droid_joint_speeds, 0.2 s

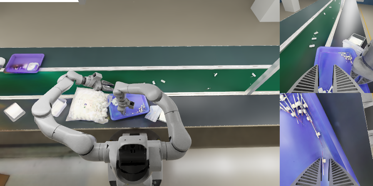R joints 28 10 -120 -68 -82 65 -12, 433 89 22, 0 -1 -100, -97 23 0, 18. L joints -38 68 124 -87 -65 7 -56, 567 174 220, 18 -75 -64, -96 -27 4, 36. Camera -183 -16 1326, 53 -2 -85, -2 -100 1

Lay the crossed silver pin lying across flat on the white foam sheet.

[0.00, 0.01, 0.00, 0.02, -0.01, 0.00, -0.02, 0.84, 0.00, 0.00, 0.00, 0.00, 0.00, 0.00, 0.00, 0.69]
